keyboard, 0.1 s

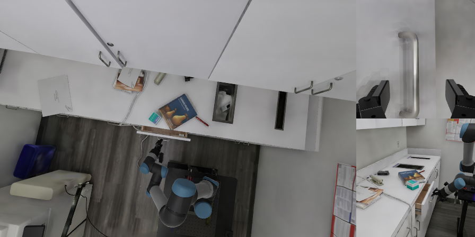R -143 1454 -67, 34 72 60, -11 67 -74, 55. Camera 1349, 0 100 10, 100 0 0

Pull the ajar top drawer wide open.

> d2 f1 w2 x29
